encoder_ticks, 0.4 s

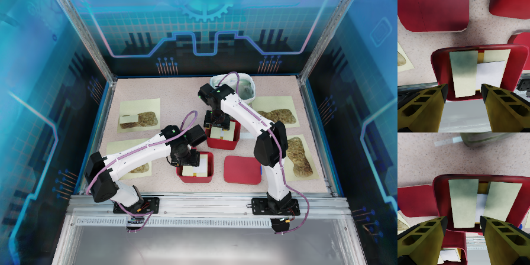R joints 39 119 113 -82 1 46, 322 -53 143, 3 2 -100, -13 -99 -3, 56. L joints -56 87 74 -72 1 -53, 153 73 145, 4 -7 -100, -7 -100 7, 59. Camera -155 -9 975, 48 4 -88, 1 -100 -4
2488,3407,3339,1118,2055,2571,56,1408,3035,2888,1227,2055,1447,59

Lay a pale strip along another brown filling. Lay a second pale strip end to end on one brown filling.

2487,3456,3347,1114,2055,2569,56,1408,3104,2885,1228,2055,1449,60
